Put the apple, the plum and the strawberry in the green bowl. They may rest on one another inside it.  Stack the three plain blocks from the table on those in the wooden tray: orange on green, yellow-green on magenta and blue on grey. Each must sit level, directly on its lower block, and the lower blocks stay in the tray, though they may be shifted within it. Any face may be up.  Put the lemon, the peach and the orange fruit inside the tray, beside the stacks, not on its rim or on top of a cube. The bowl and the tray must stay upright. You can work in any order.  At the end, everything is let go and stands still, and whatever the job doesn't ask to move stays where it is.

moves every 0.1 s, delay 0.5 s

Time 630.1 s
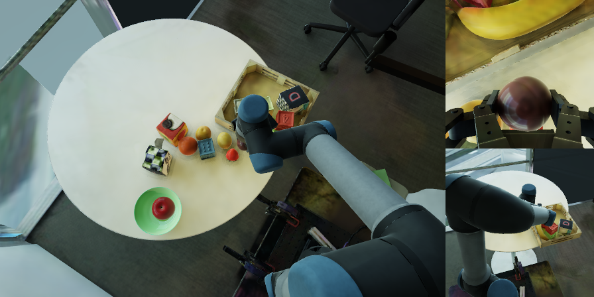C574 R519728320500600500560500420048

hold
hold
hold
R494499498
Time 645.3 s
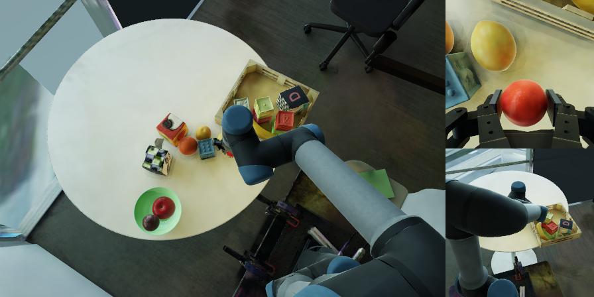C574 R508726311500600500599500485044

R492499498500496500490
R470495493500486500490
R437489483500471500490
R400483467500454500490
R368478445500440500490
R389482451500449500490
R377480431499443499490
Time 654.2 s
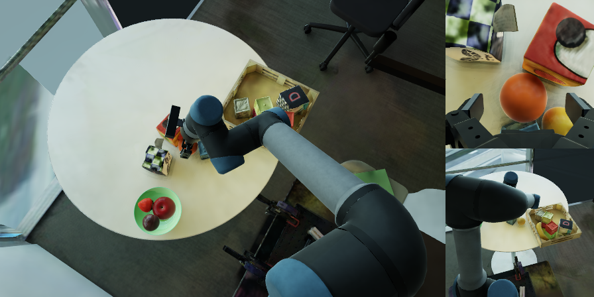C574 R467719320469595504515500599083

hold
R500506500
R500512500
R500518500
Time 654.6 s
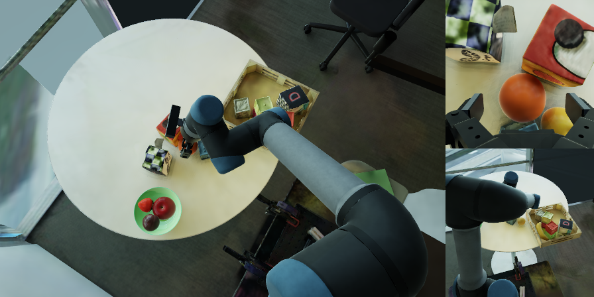C574 R468719320469595504514500599083

R500523500
R500527499
R500528499
R500529499
R500529499
R500529499
R500529499
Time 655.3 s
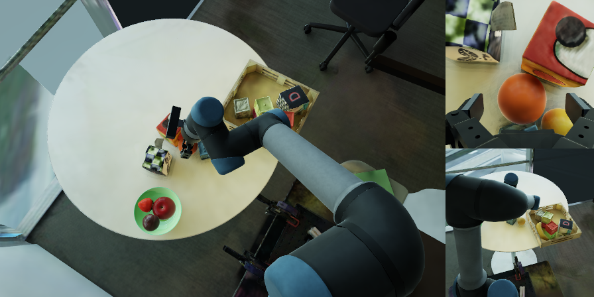C574 R467721320469595505514500599083

R500529499
R500530499
R500527499
R500521499
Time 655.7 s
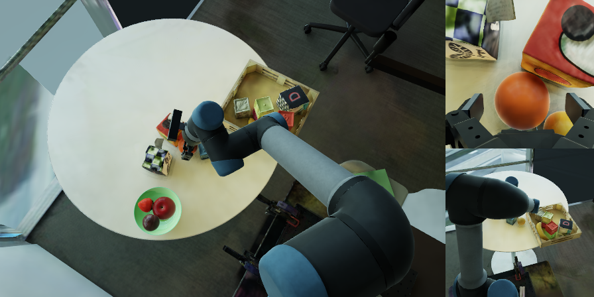C574 R467727320469595505514500599083

R500515499
R500510499
R500508499
R500504499
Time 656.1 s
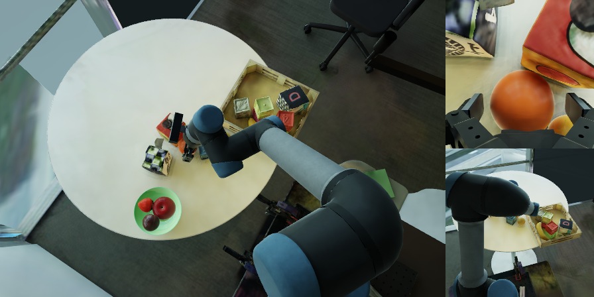C574 R467733320469595505514500599083

R500500499
R500498499500500499460
R500497499500500499460
R500496500500500499460
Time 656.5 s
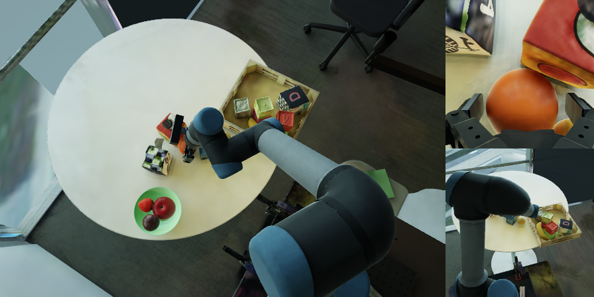C574 R467736320469595505514500599083

R500496500
R500496501500500500460
R500495501500500500460
R500495501500500500460
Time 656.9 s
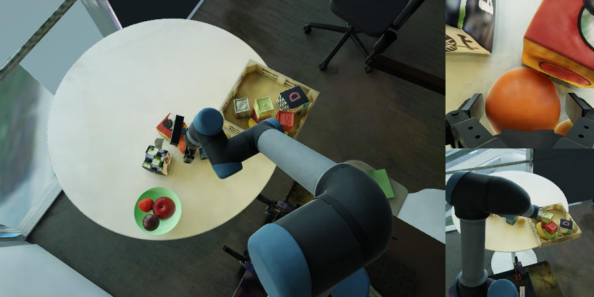C574 R467737320469595504515500599083

R500495501500500500460
R500495501
R500495501
R500495501
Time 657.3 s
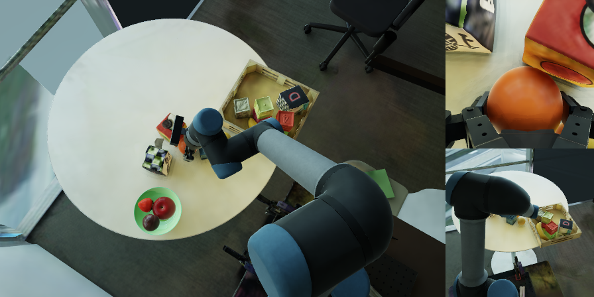C574 R468738320470595504515500599063

R500495501
R499489502
R499484502
R499480502
R499477501
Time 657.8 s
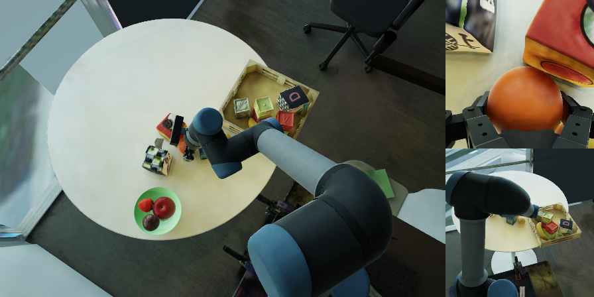C574 R468737320470595504515501599063

R500476501
R500475501
R500475501
R500475501
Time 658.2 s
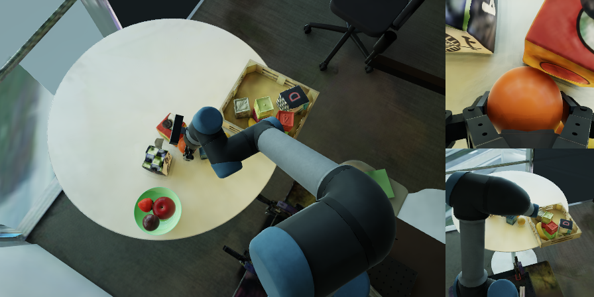C574 R468735320470595504515501599063

R499474501
R499474501
R499474501
R499475501
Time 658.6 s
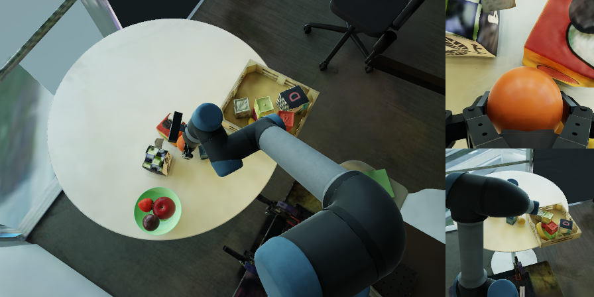C574 R468730320470595504515501599063

R500481500
R500487500
R500492500
R499496501
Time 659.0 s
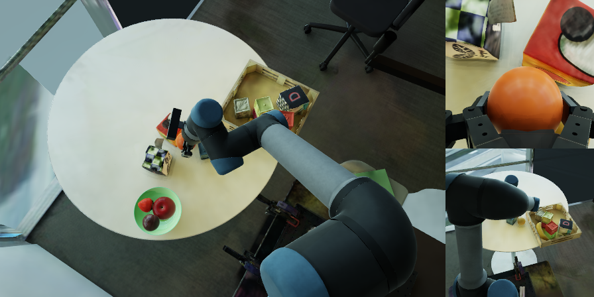C574 R468724320470595504515501599063

R499498501
hold
hold
hold
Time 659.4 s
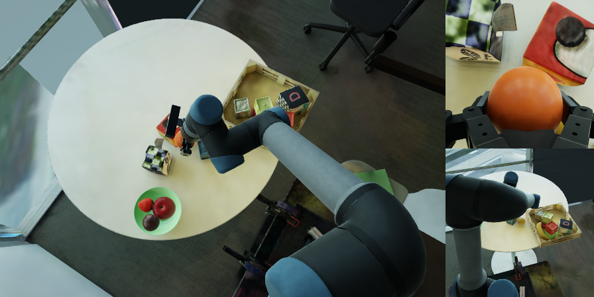C574 R468719320470595504515501599063

hold
R502501504500501499490
R510500515498506497490
R522500531495512494490
